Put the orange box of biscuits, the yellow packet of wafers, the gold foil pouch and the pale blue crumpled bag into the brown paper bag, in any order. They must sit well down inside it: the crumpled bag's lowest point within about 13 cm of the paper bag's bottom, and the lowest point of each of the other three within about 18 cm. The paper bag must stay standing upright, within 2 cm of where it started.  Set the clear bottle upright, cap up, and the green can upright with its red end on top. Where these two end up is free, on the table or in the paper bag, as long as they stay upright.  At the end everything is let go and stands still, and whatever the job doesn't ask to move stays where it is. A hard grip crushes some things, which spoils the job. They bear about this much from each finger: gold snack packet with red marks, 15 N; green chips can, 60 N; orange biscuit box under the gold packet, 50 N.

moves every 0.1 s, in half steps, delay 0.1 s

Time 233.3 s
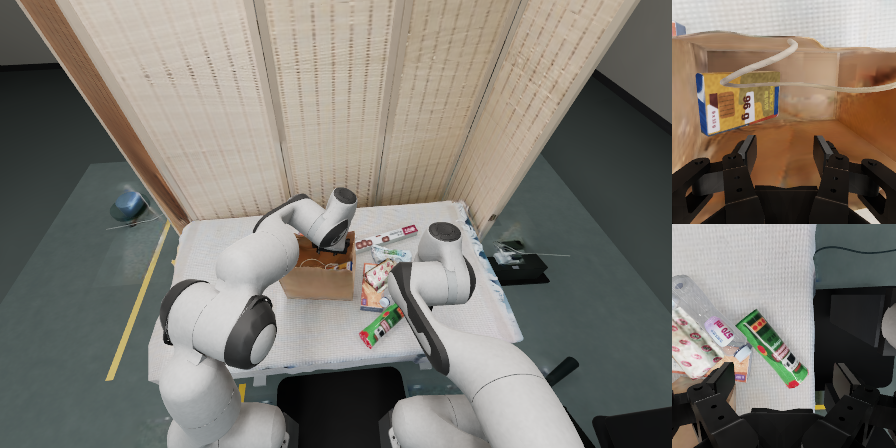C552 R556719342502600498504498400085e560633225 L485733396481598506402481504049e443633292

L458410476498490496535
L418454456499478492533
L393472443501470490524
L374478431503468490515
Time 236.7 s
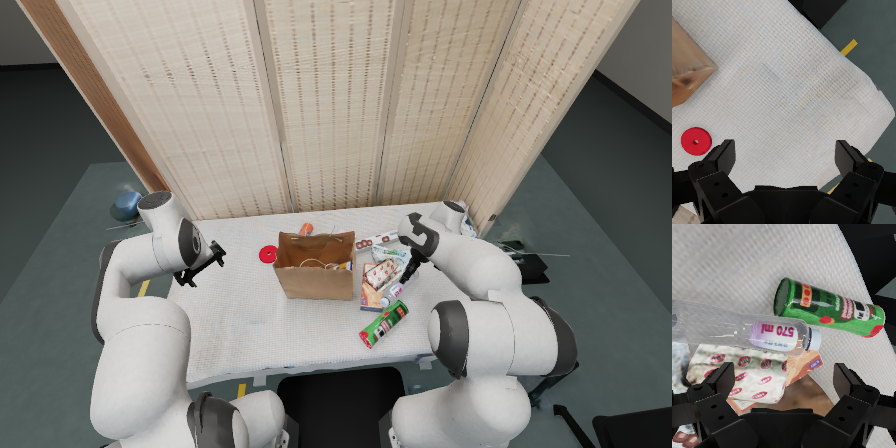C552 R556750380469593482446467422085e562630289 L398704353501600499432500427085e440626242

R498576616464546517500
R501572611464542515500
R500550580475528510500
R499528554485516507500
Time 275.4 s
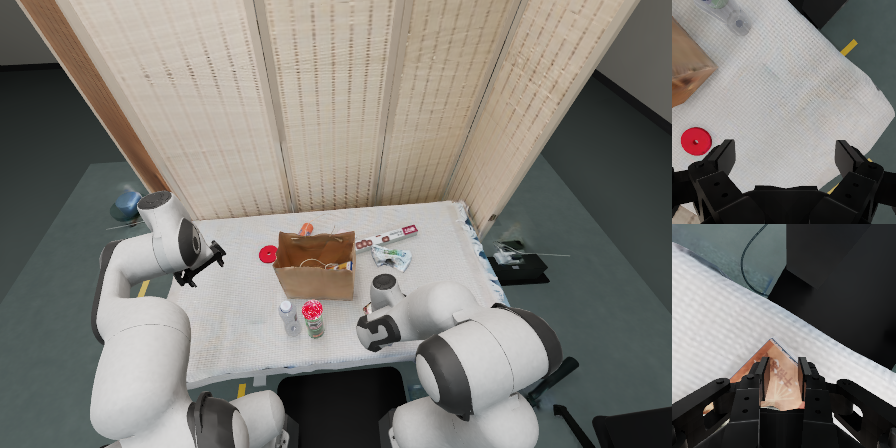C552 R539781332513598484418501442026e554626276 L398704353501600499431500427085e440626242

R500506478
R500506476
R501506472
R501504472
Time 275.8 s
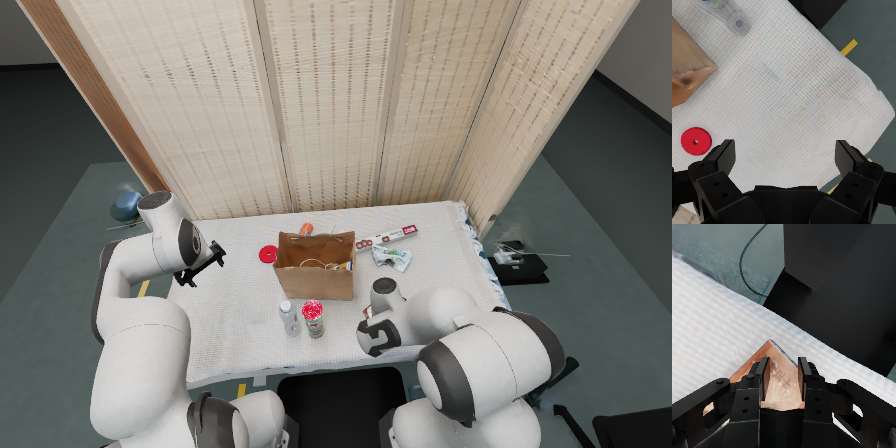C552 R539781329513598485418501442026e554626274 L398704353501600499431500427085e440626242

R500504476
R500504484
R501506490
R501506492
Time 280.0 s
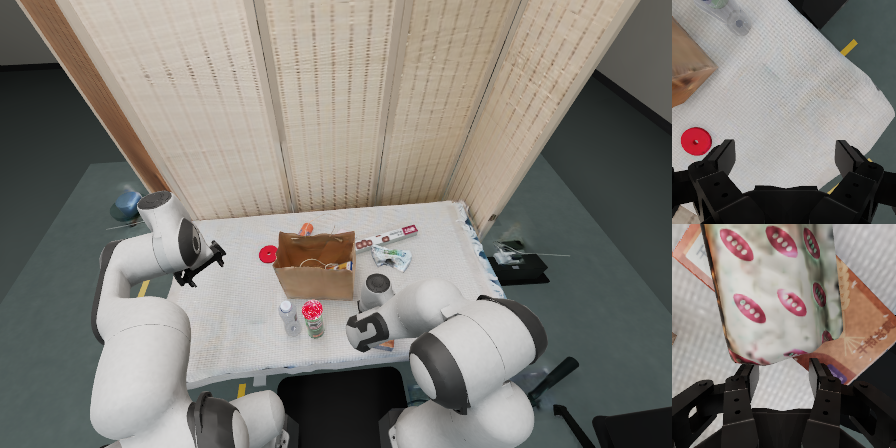C552 R524779343499600501552501414044e551627280 L398704353501600499431500427085e440626242

R526500517
R523502514
R513500507
R504500502
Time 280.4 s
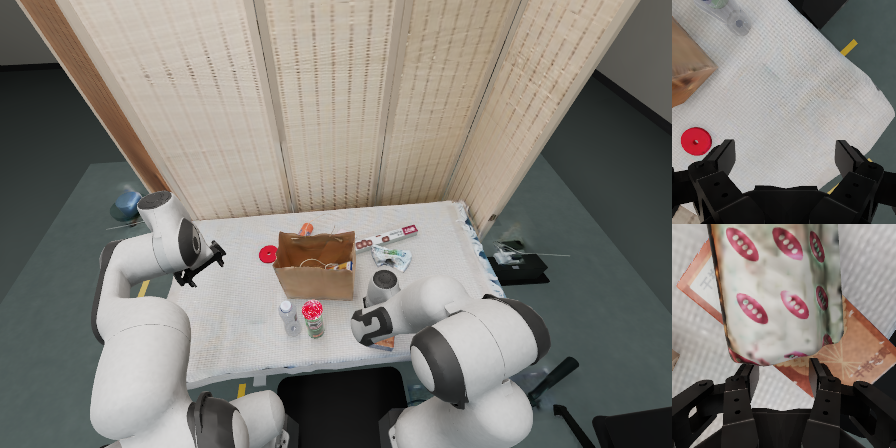C552 R529779346499600501552501414044e552627281 L398704353501600499431500427085e440626242

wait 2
R504500504
R509500507
R515500510
R517500510
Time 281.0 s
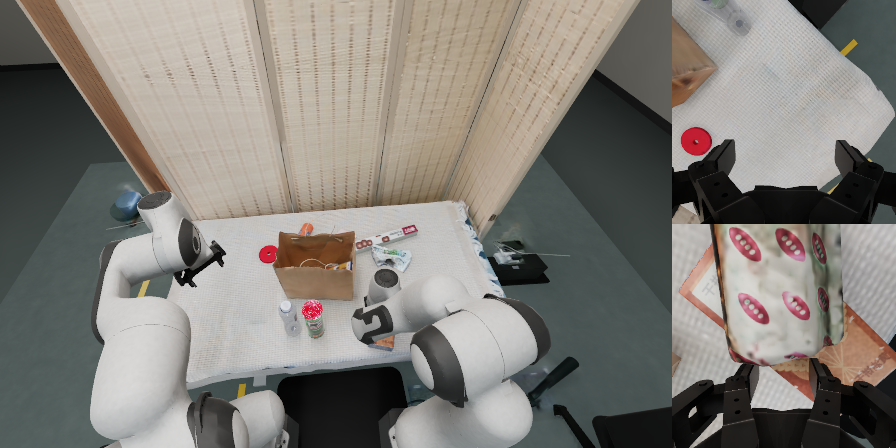C552 R530779347499600501552501414044e552627281 L398704353501600499431500427085e440626242

R510500505
hold
R489488493
R479474488
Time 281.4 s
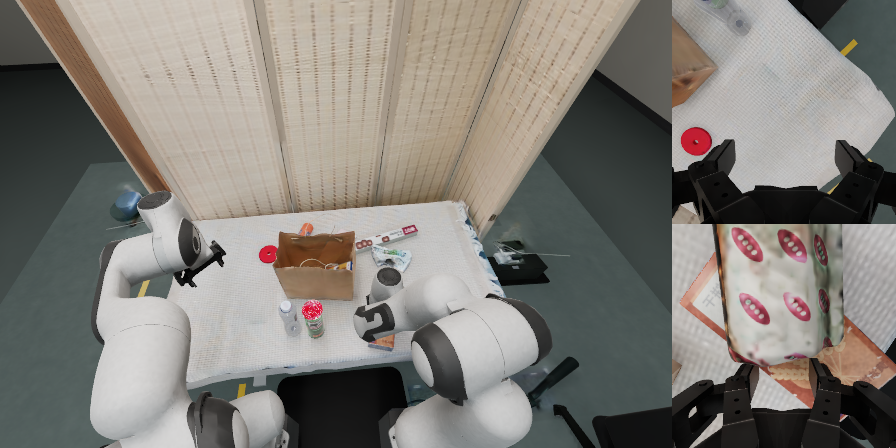C552 R531779348499600501552501414044e553627280 L398704353501600499431500427085e440626242

R481448488
R495434493498502500500
R519444510490518501514
R532462521482534502514
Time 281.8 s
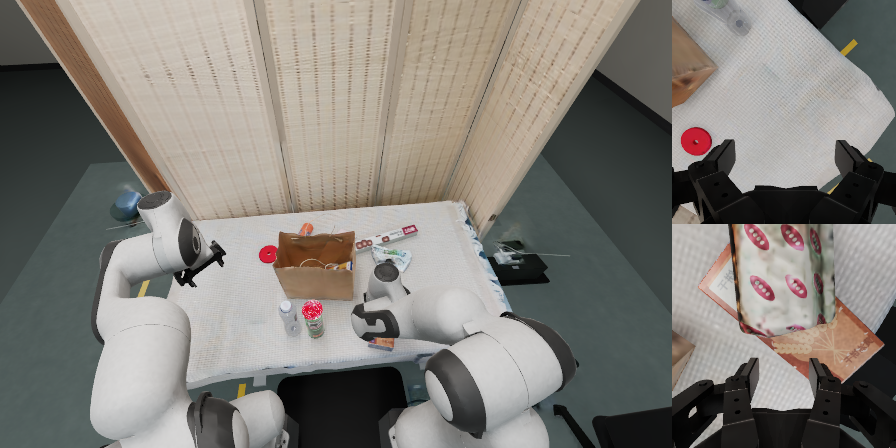C552 R529769346499600499549500413046e556625272 L398704353501600499431500427085e440626242

R554484544468554503511
R567490553460570502500
R574494562455576504500
R572496559455576506500
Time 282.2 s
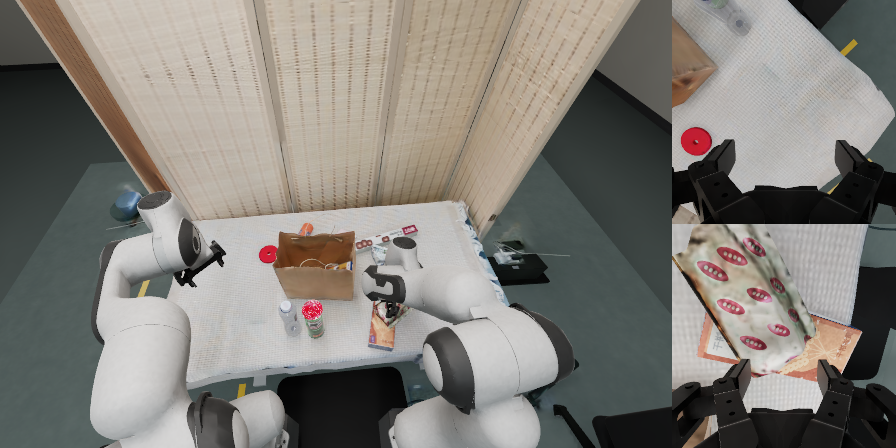C552 R541765354492597478508479403058e557627280 L398704353501600499431500427085e440626242

R571498555457574510500
R573500557457572512500
R573502553458568516500
R569504551458566522500
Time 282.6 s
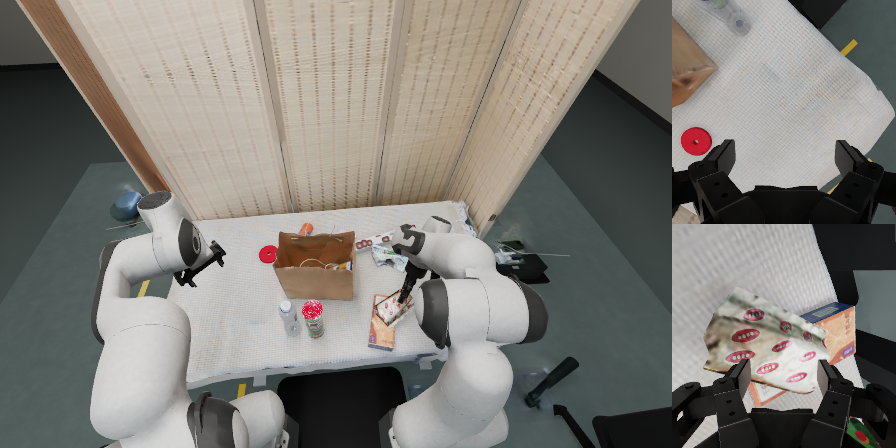C552 R556765366467585459461449424058e560635301 L398704353501600499431500427085e440626242

R564508547459560526500
R562508542461552528500
R541506532472534521500
R524502524482520514500
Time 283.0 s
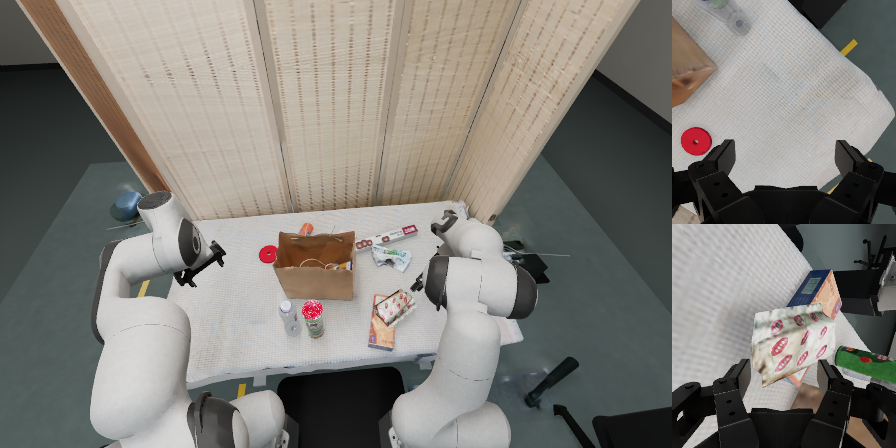C552 R570767374436564458448424462058e570649318 L398704353501600499431500427085e440626242

R503496510493508505500
R500496504
hold
hold
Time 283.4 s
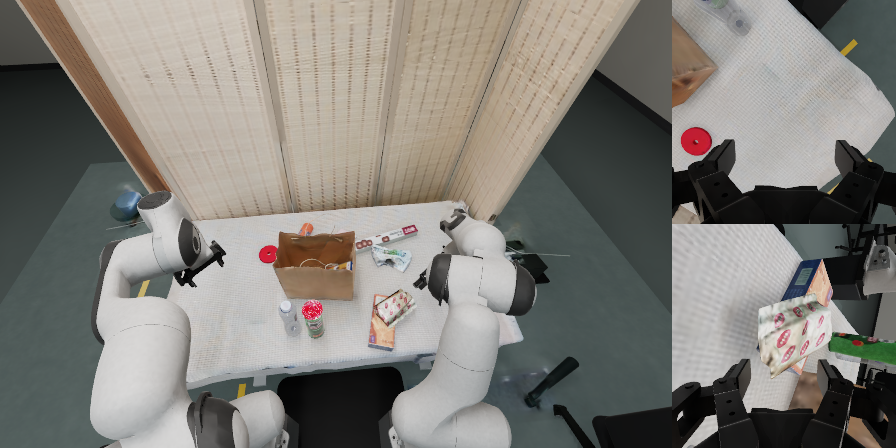C552 R572767376431559459449420469058e574654322 L398704353501600499431500427085e440626242

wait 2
R496510496495502506500
R491520491491502513500
R481540484483502528500
R478552482480502536500
R470544479481502534500
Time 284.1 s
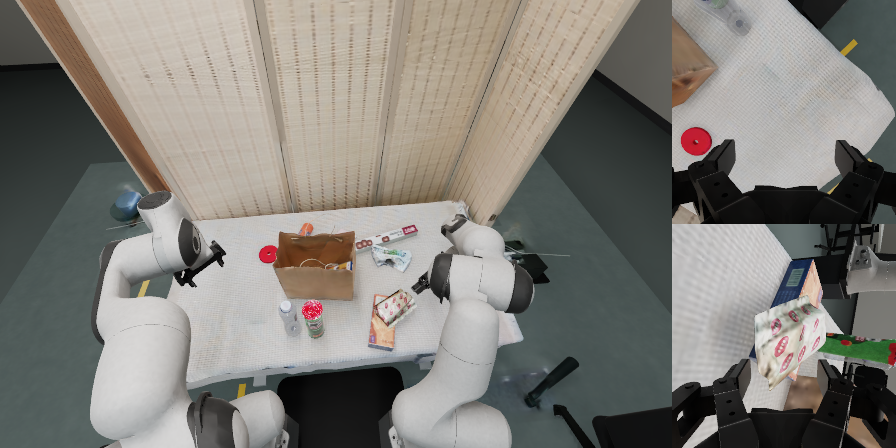C552 R569772373423546455460411477058e577660326 L398704353501600499431500427085e440626242

R466528481485500527500
R457506484488498519500
R459506484490498515500
R470510483495500508500
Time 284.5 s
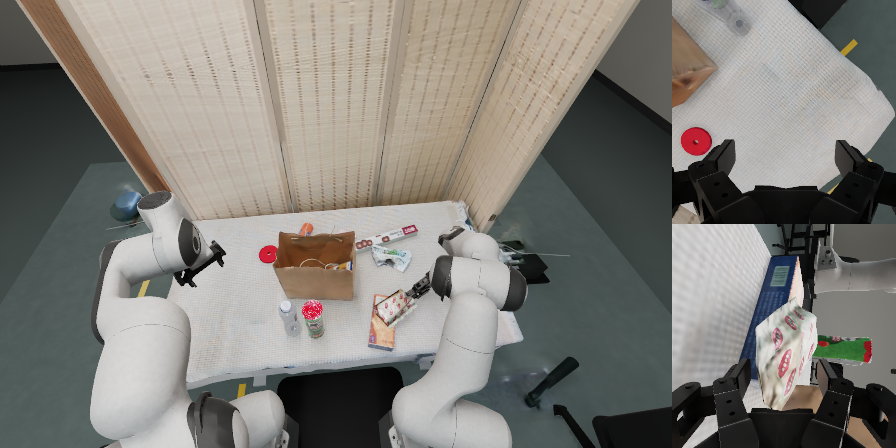C552 R561778368417526451477403487058e581671332 L398704353501600499431500427085e440626242

R477508486
R488500495500502500467
R494498499500500500467
R500502500500500500470
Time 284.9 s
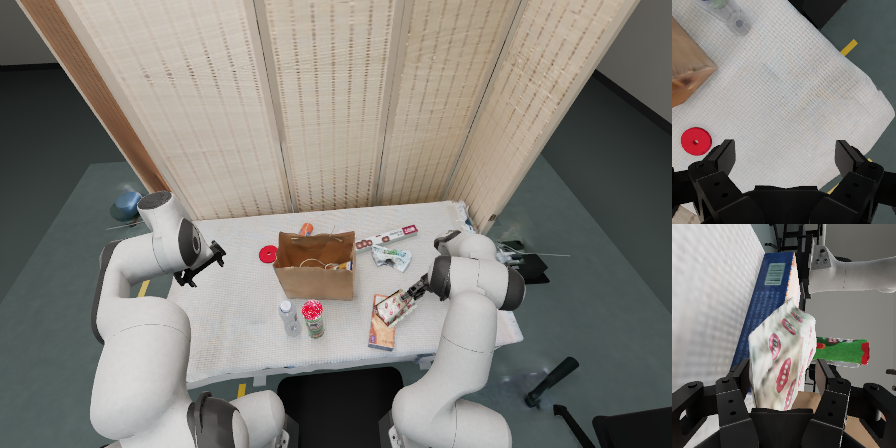C552 R557779366416523451480403488051e580671332 L398704353501600499431500427085e440626242

R502502500500500500480
R502502500500500500489
hold
hold
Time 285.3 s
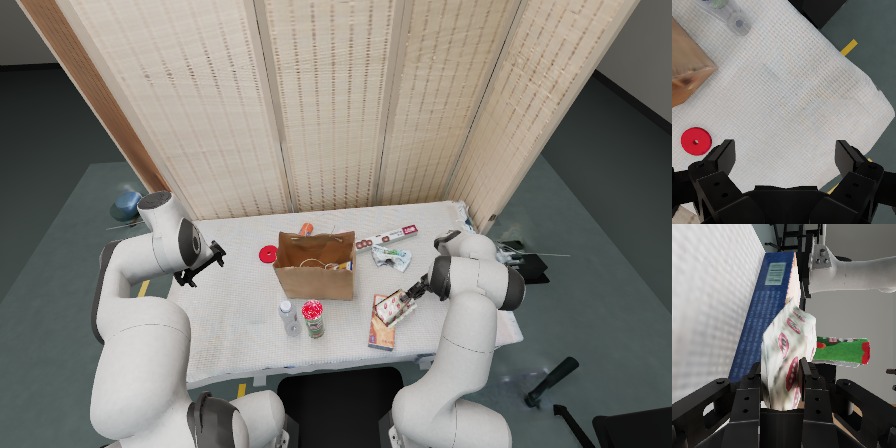C552 R557779366416523452480403488026e580671332 L398704353501600499431500427085e440626242

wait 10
R498486498
R496474498
R496464498
R496464498
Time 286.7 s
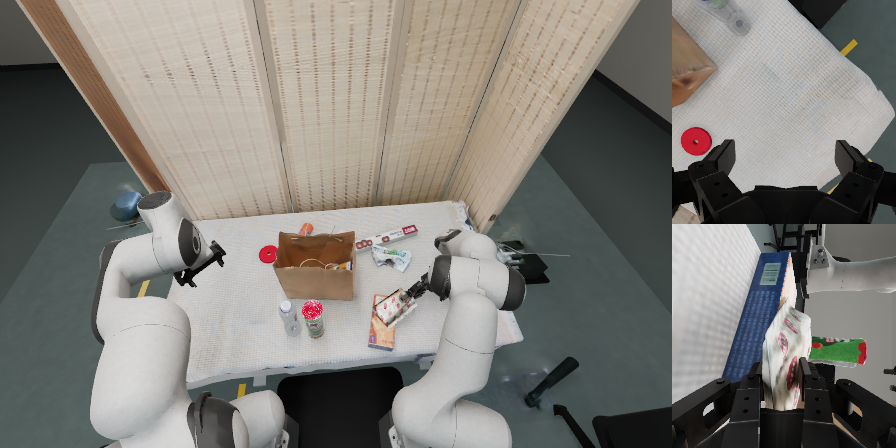C552 R557776366416523451480403488026e580670331 L398704353501600499431500427085e440626242

R496482496
R498494496
hold
hold
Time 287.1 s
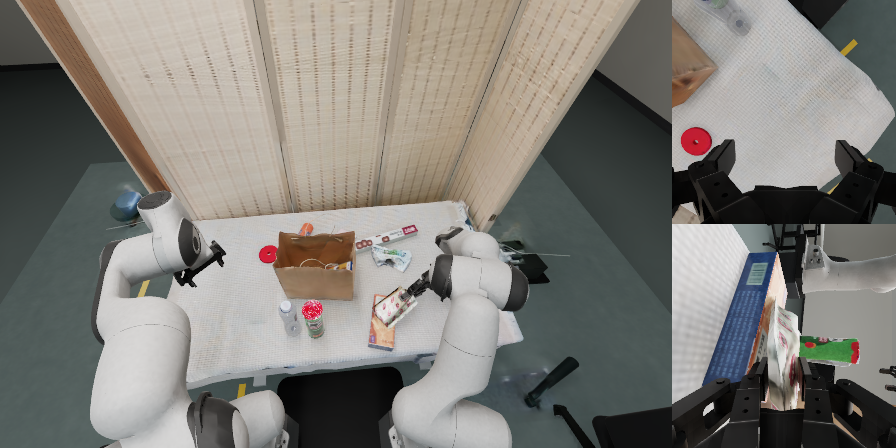C552 R556773366416523451480403488026e579667330 L398704353501600499431500427085e440626242

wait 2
R500500500500500500493
R500500500500500500493
R500500500500500500494
hold
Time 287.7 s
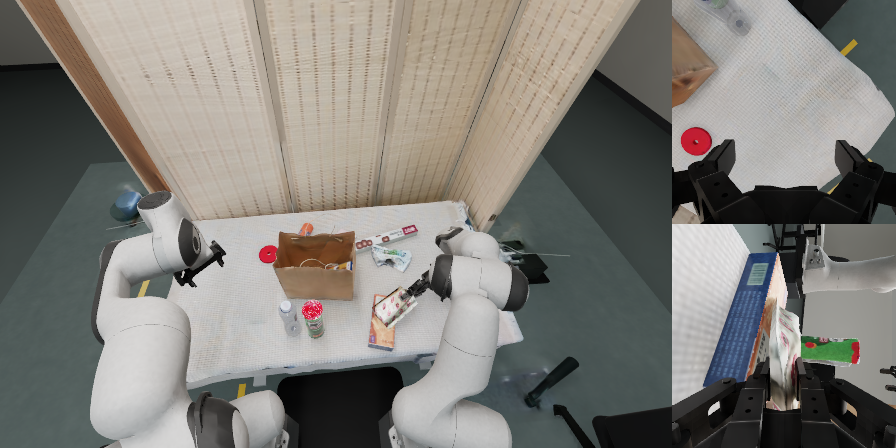C552 R557773366416523451480403488019e579667330 L398704353501600499431500427085e440626242

hold
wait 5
R498480500
R500460500
R499428508499498490500
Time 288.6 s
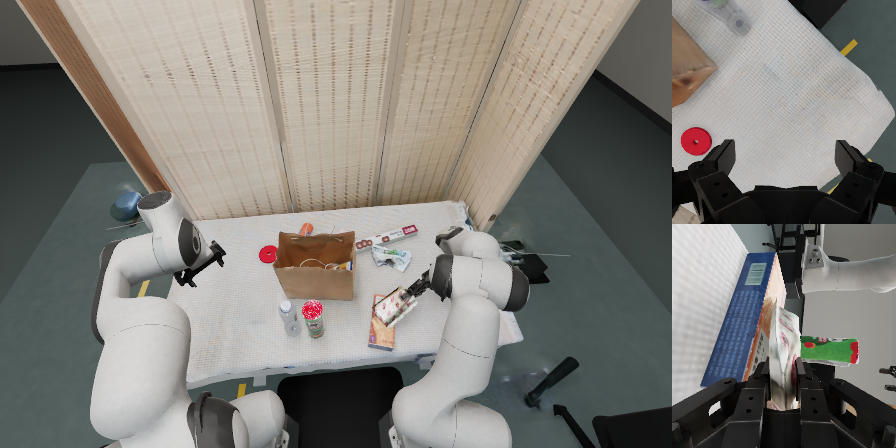C552 R556769366416523451480403488018e579663328 L398704353501600499431500427085e440626242

R500414516498498482500
R497398532499494468500
R496392542498494458500
R489388547499496452500
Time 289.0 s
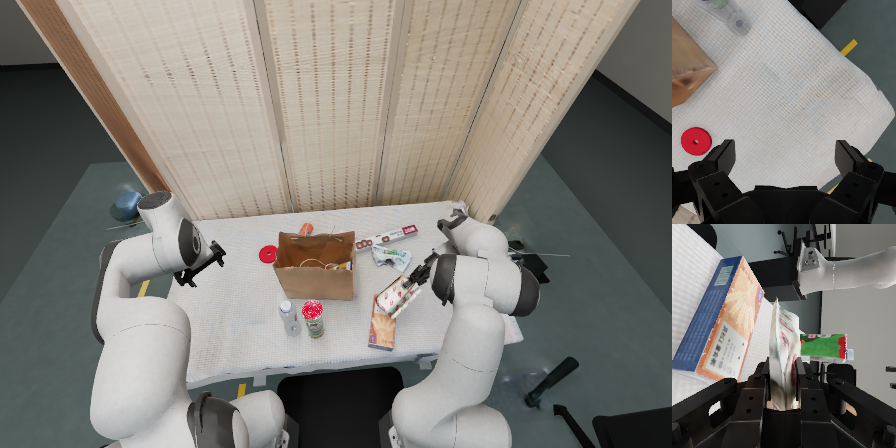C552 R557752371422537449464408489018e574653320 L398704353501600499431500427085e440626242

R484386545499498454500
R478392540502500456500
R474394542504502456500
R460394540508508457500
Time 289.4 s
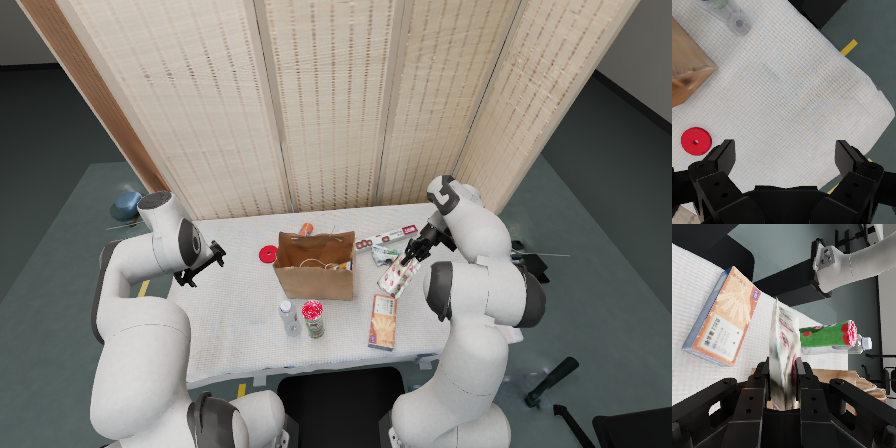C552 R553729380440561449435425487018e566640309 L398704353501600499431500427085e440626242

R452396539510510459500
R436404536516514461500
R428412533518516462500
R413424528523522466500
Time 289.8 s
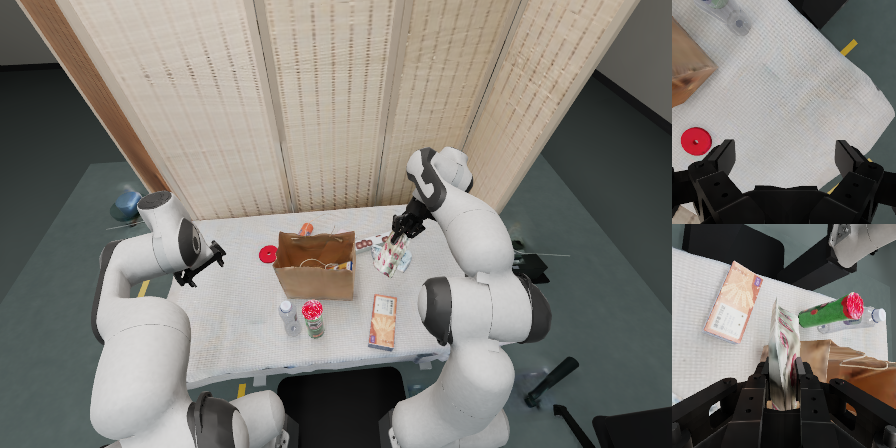C552 R542707389457582461414450488018e560633297 L398704353501600499431500427085e440626242

R403434527527524471500
R393456522532528477500
R386470517534528479500
R380486512529522487500
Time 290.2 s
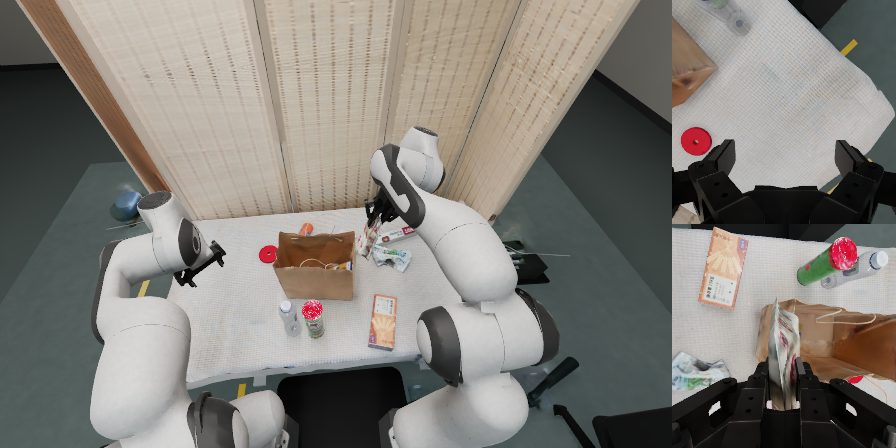C552 R521693394470595487405470497018e556628285 L398704353501600499431500427085e440626242

R378490510521518492500
R384500513510510497500
R386504511504504498500
R413534507
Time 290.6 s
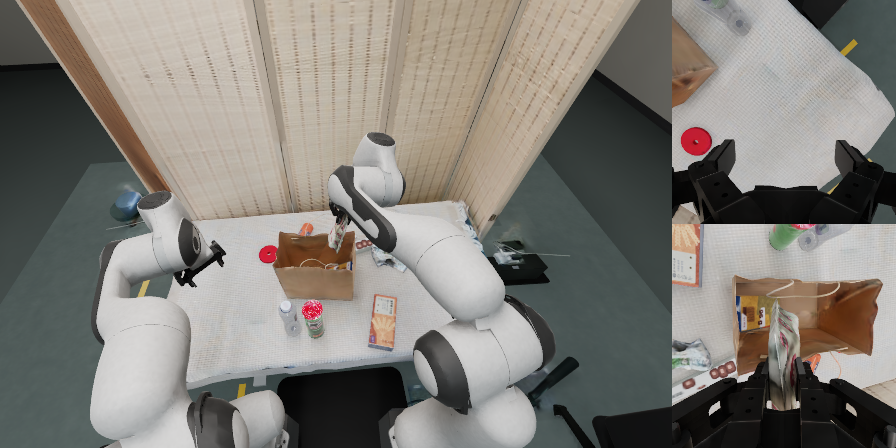C552 R496691396475597503403475503018e552627280 L398704353501600499431500427085e440626242

R441562508
R479598506
R492612503
R500620500
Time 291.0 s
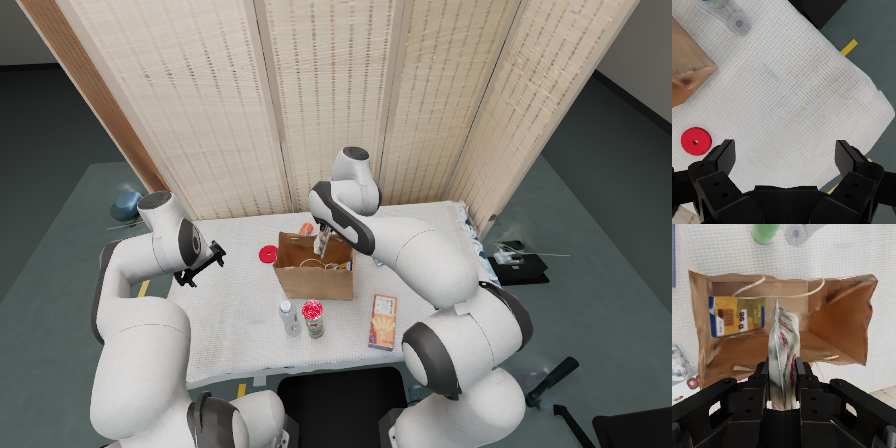C552 R485705397476597503403476504018e549629285 L398704353501600499431500427085e440626242

R500618500
R496616502
R496616502
R498616502
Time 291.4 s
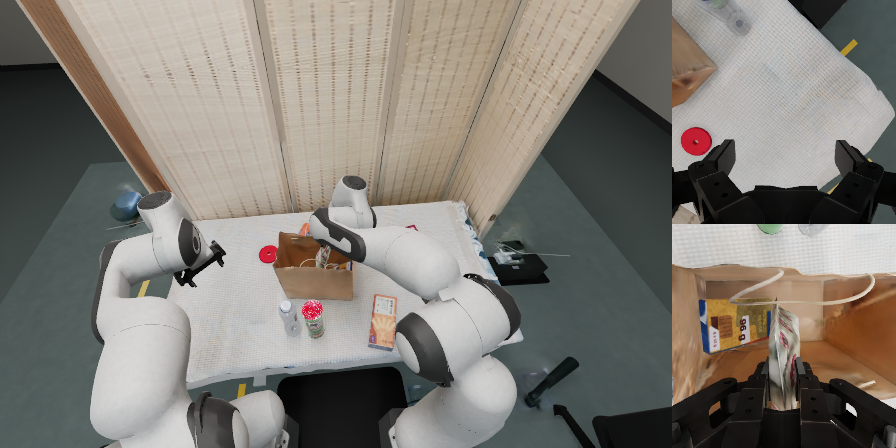C552 R485730396476597503403476504018e546631291 L398704353501600499431500427085e440626242

R500616502
R498592502
R498572502e473520527
R498544502e478514516
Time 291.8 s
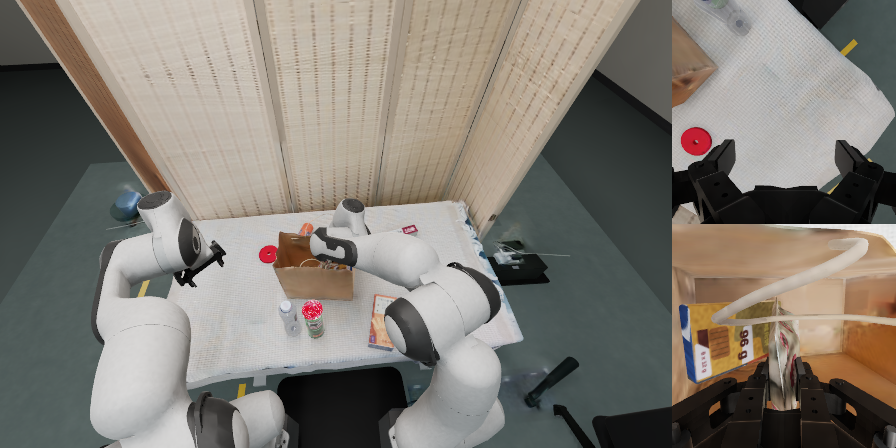C552 R485752396476597503403476504018e543635299 L398704353501600499431500427085e440626242

R498534502
R498520502
R502508502
hold
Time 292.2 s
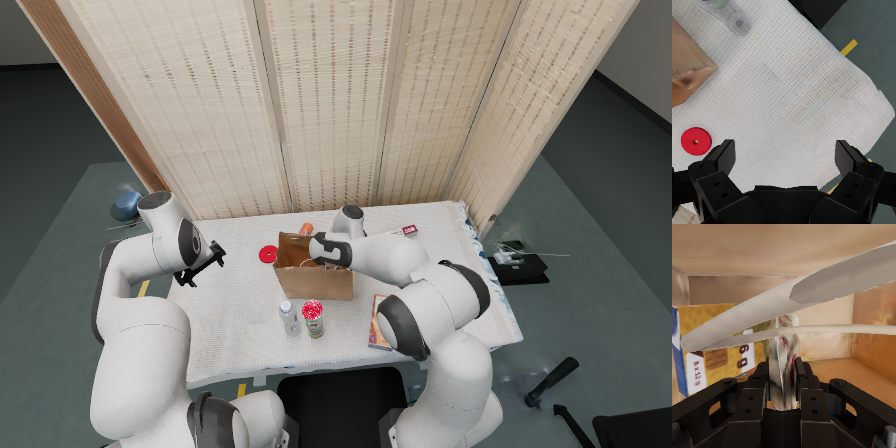C552 R485758396476597503403475504018e541637301 L398704353501600499431500427085e440626242

hold
hold
hold
hold
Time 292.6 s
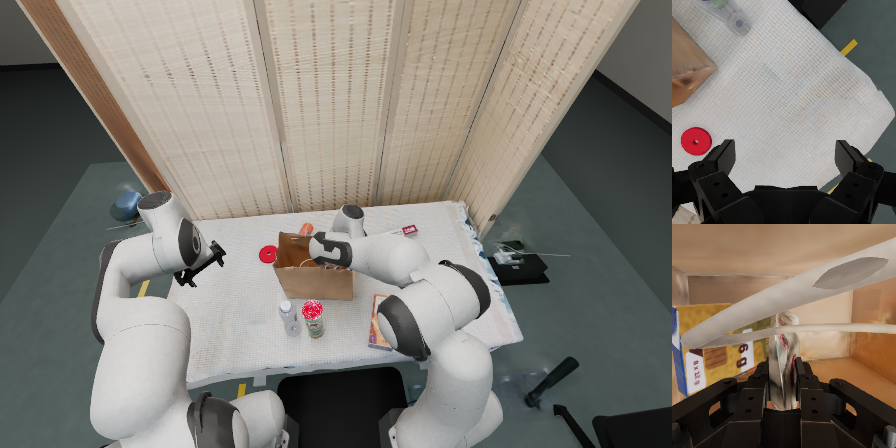C552 R485757396475597503403475504018e541637301 L398704353501600499431500427085e440626242

hold
R500500500500500500530
R500500500500500500530
R500500502500500500527
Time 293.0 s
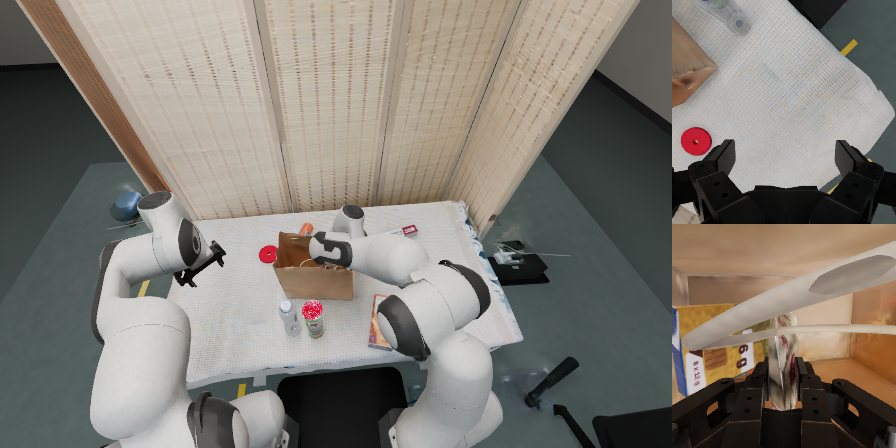C552 R485758396475597503403475504025e541637301 L398704353501600499431500427085e440626242

R500500502500500500519
R500500500500500500510
hold
hold
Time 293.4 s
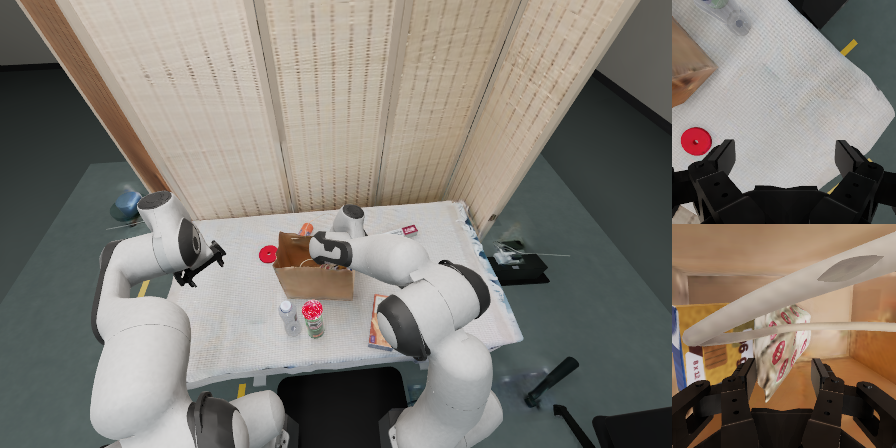C552 R485757397475597503403475504048e541637301 L398704353501600499431500427085e440626242

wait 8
R500484500
R500468500
R500444500
R500432500
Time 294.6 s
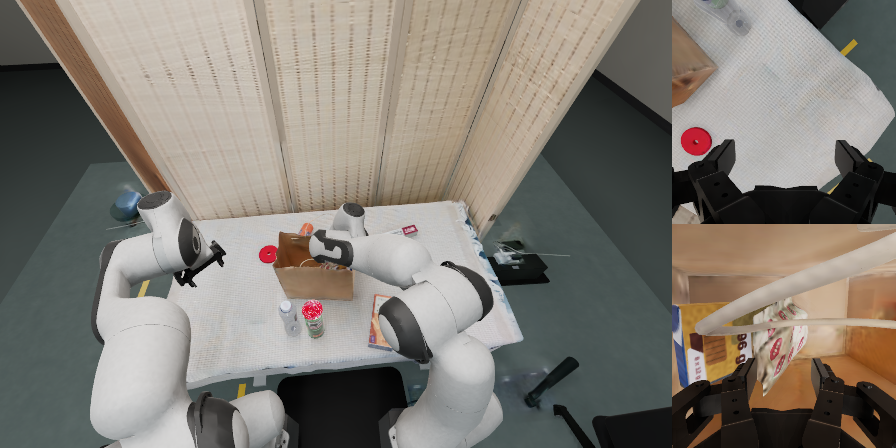C552 R485753396474597503403474504048e542636299 L398704353501600499431500427085e440626242

R502408500
R502390500
R502382500
R502388500
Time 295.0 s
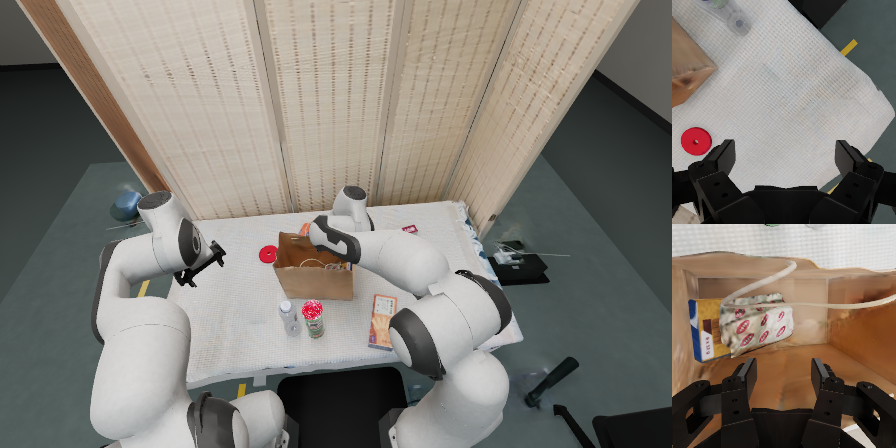C552 R485733397474597503403474504048e545632292 L398704353501600499431500427085e440626242

R502426500
R504454500
R504488500
hold
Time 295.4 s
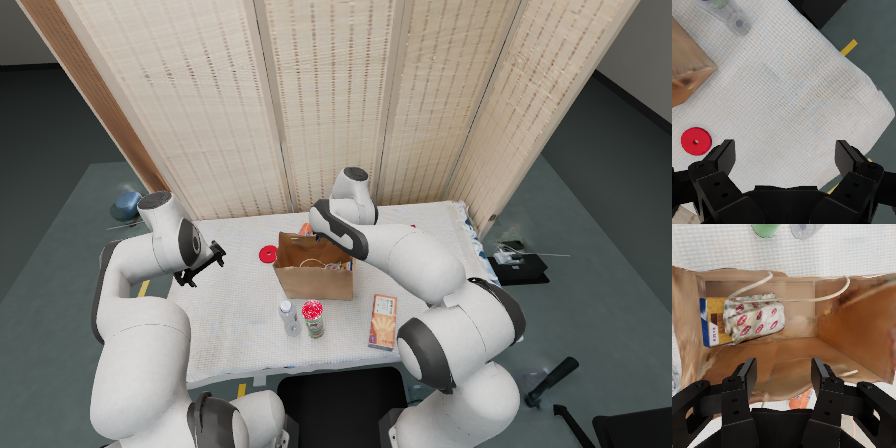C552 R485718396474597503403474504048e547630287 L398704353501600499431500427085e440626242

hold
hold
hold
hold
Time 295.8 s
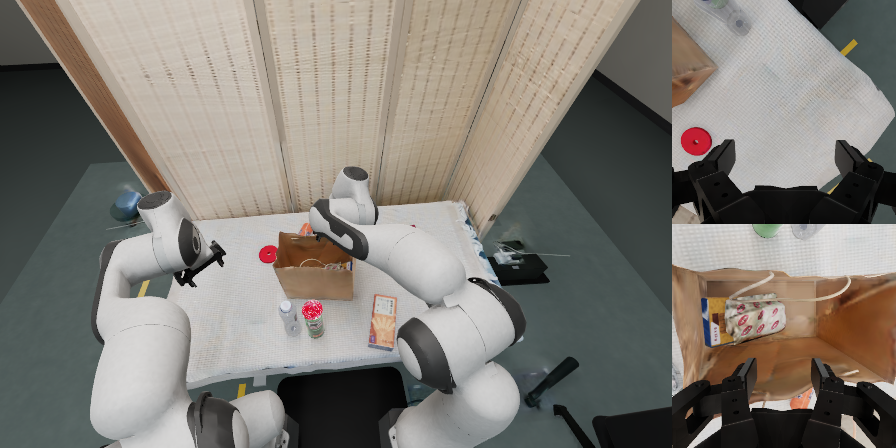C552 R485718396475597503403475504048e547630287 L398704353501600499431500427085e440626242

hold
R513502493500492498524
R526506482500482496524
R562512458503462494521
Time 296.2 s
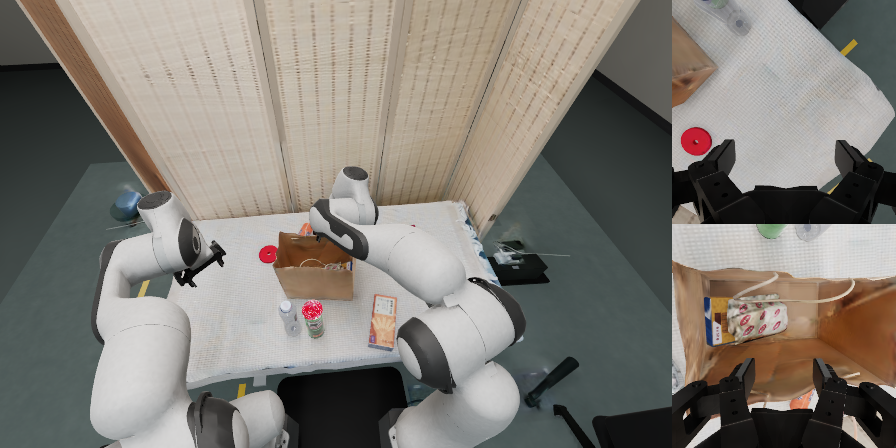C552 R486719396476597502403476500055e548629286 L398704353501600499431500427085e440626242

R587516438503448492512
R603522416503434492500
R598528407503426494500
R582548402498424496500
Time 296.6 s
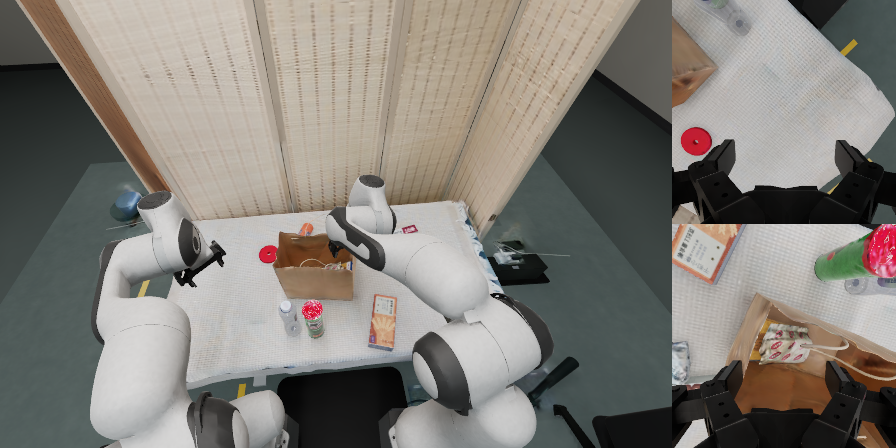C552 R503723382482598495411482459072e553627278 L398704353501600499431500427085e440626242

R570564400498424498500
R547586408496432500500
R535600413498440502500
R522614424498448502500
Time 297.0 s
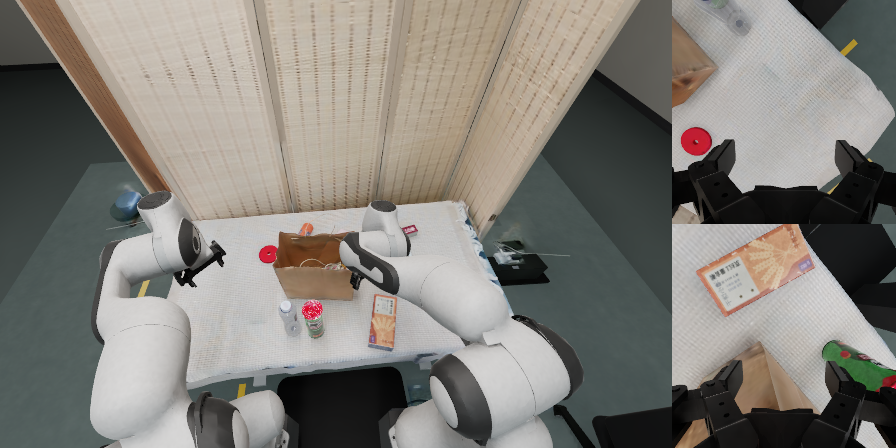C552 R516737362490598484443481420072e557625270 L398704353501600499431500427085e440626242

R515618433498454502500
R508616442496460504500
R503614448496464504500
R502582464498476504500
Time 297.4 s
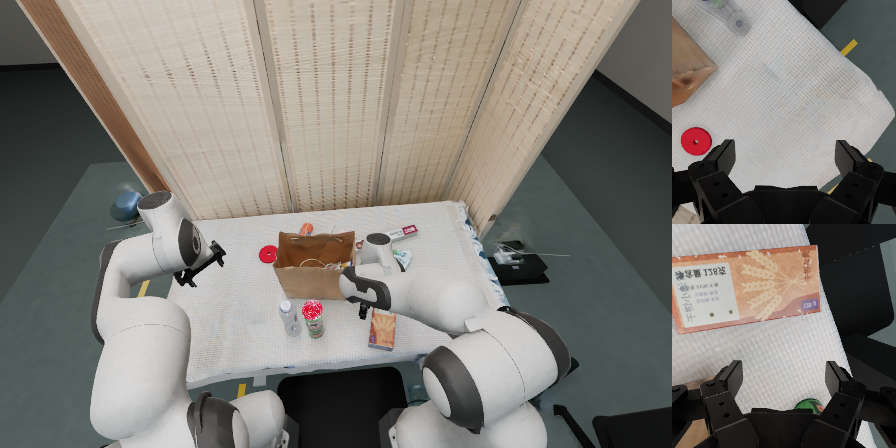C552 R519761348495597478473478406072e555626274 L398704353501600499431500427085e440626242

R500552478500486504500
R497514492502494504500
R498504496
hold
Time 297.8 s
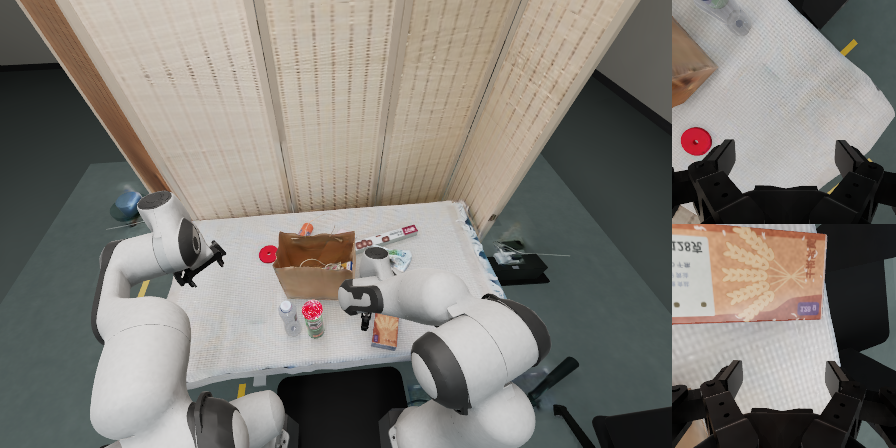C552 R519770344496597477482477404072e552627279 L398704353501600499431500427085e440626242

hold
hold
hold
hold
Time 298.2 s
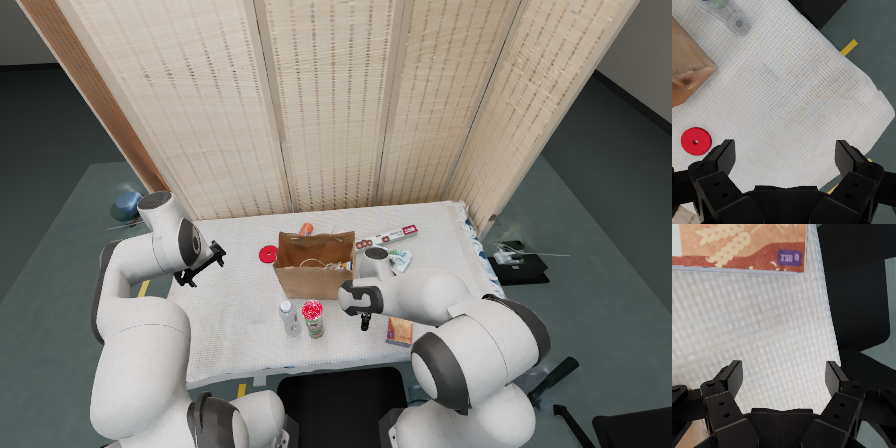C552 R519770344495597477482477404072e552627279 L398704353501600499431500427085e440626242

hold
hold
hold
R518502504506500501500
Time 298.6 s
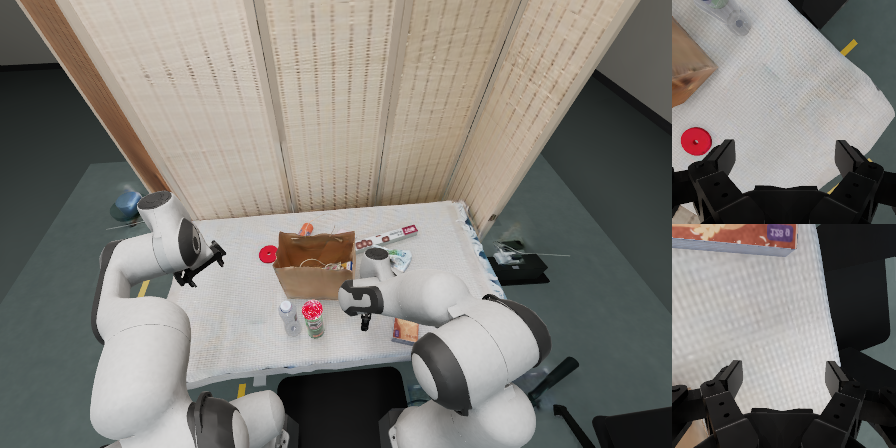C552 R519770344495597477482477404072e553627278 L398704353501600499431500427085e440626242

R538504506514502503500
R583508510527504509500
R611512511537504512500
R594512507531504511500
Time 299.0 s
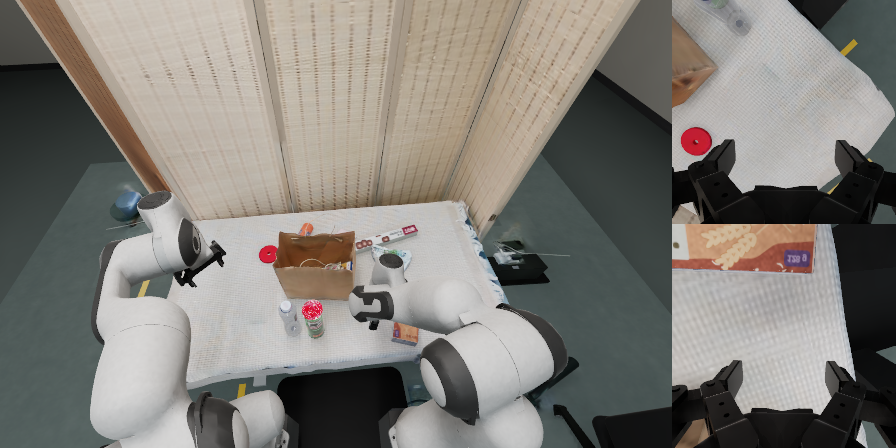C552 R530771346491599491481490402072e556626275 L398704353501600499431500427085e440626242

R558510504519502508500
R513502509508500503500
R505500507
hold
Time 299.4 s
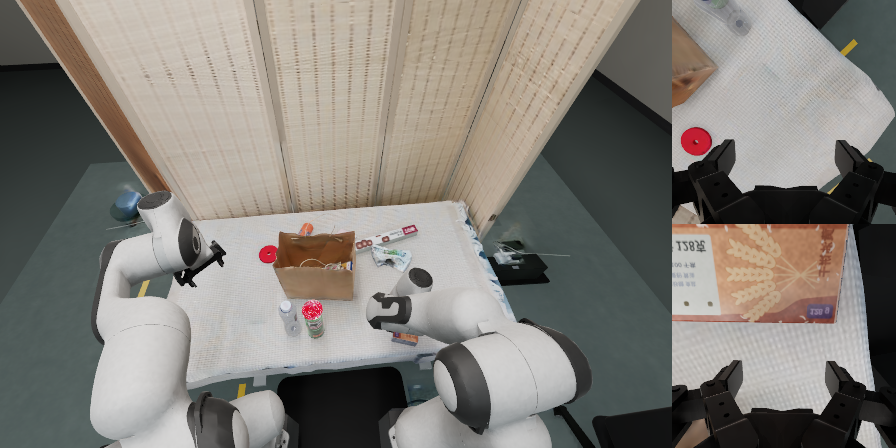C552 R541772347486599504480501402072e560625271 L398704353501600499431500427085e440626242

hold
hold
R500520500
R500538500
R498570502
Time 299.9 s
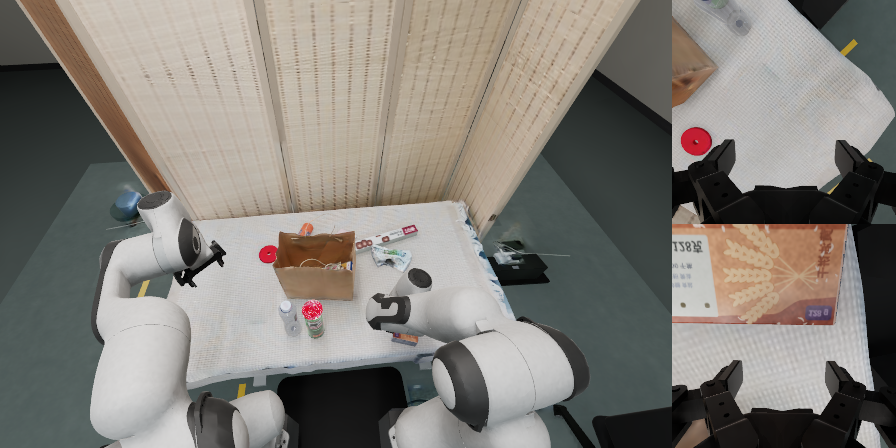C552 R541775346487599504480501402072e558626274 L398704353501600499431500427085e440626242

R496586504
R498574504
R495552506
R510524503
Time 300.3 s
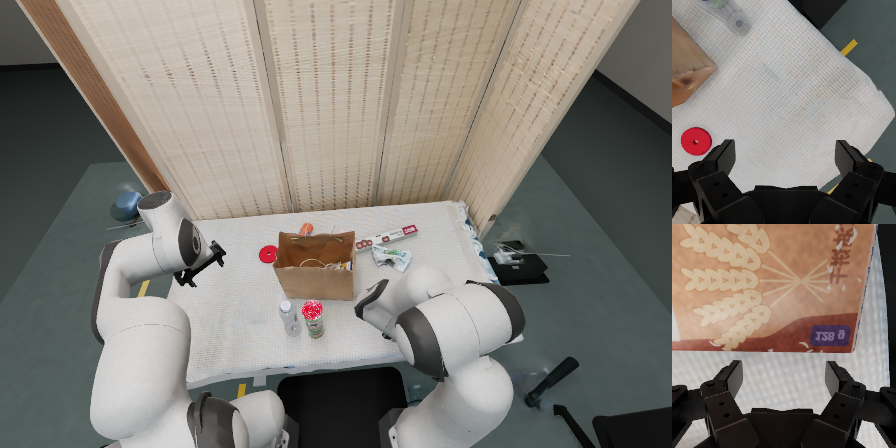C552 R540790346487599503480500402072e548631291 L398704353501600499431500427085e440626242

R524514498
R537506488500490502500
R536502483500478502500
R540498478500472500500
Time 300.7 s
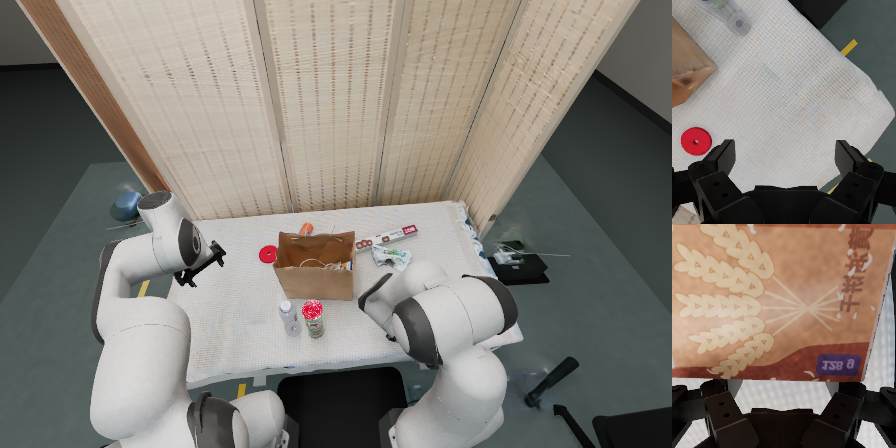C552 R545792345486599503485501401072e548633295 L398704353501600499431500427085e440626242

R544498478500468500500
R546500478500466500500
R548500483500468502500
R548500487500468500500
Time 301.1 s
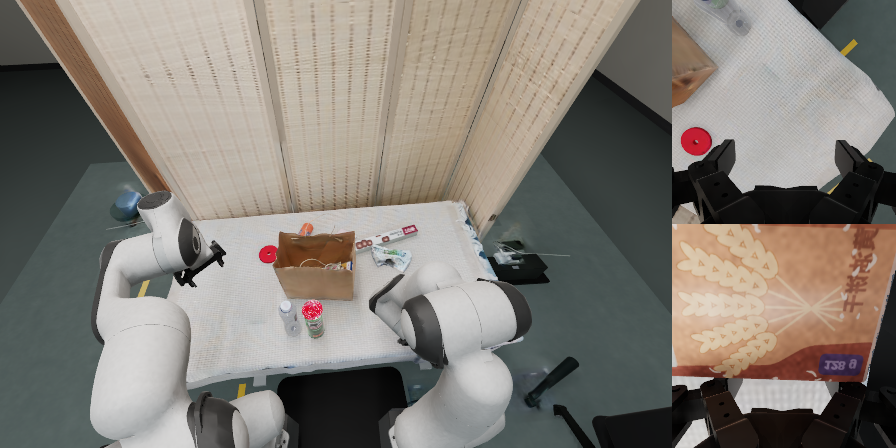C552 R554792341486599500509501400072e552632294 L398704353501600499431500427085e440626242

R547500489500468500500
R549500491498468500500
R551500491498466500500
R553498497500466500500
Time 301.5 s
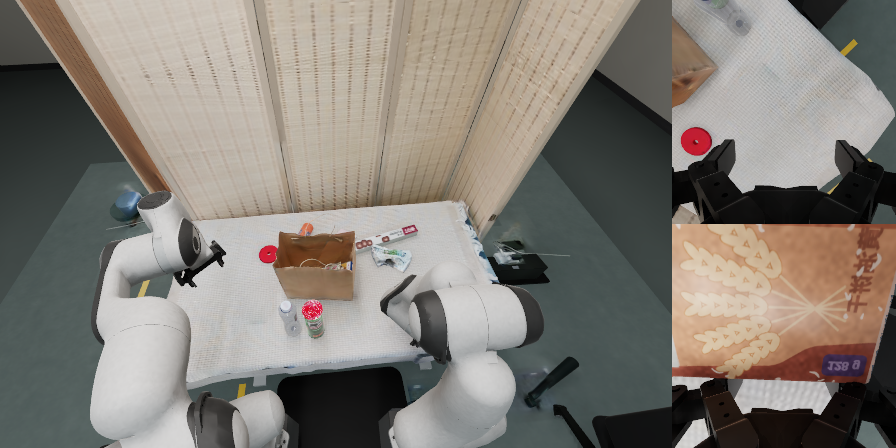C552 R563792339486599496532501405072e555631294 L398704353501600499431500427085e440626242

R548500501500468500500
R540500504500472502500
R536500504498478500500
R522502502500488500500
